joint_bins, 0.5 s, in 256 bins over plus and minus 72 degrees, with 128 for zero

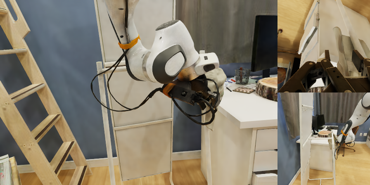R joints -2 35 -4 -121 0 188 5, 688 -70 91, 52 -7 -85, 14 99 0, 45. Camera 130 -415 349, 56 78 -28, 79 -60 -8

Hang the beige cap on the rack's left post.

128 128 128 128 128 128 128 129
